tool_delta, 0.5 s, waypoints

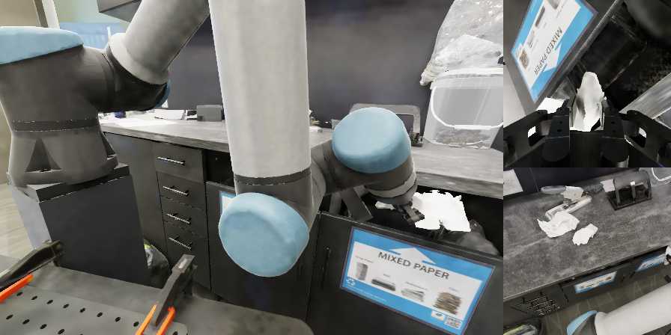R 318 200 395, 63 55 54, -23 -53 81, 26. Camera 150, 1 32 95, 100 -2 0

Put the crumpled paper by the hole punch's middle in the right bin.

R503512617452515445474
